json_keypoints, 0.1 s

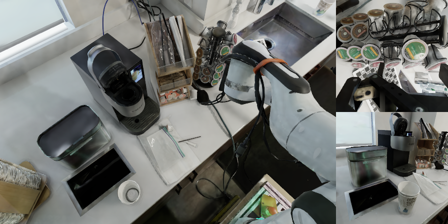R 548 -360 312, 73 -42 -53, 32 -48 82, 76. Camera 262 240 1015, 34 -30 -89, -65 -76 0
{"arm": {"points": [460.3, -309.7, 375.4, 533.1, -337.5, 272.3, 563.8, -383.1, 350.9]}}

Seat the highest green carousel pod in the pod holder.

{"arm": {"points": [472.3, -321.1, 379.1, 543.9, -353.4, 276.4, 573.2, -398.5, 356.1]}}
